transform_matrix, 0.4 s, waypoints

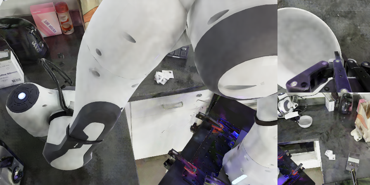R 526 300 55, 17 -14 -98, -75 63 -22, 7. Camera 115 420 715, 40 -52 -75, -80 -61 0
matrix: -0.643 -0.748 0.167 0.526 -0.766 0.626 -0.144 0.300 0.003 -0.220 -0.976 0.055; gripper: 0.007

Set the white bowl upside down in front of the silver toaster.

matrix: -0.645 -0.743 0.178 0.527 -0.764 0.630 -0.137 0.300 -0.011 -0.224 -0.974 0.054; gripper: 0.000
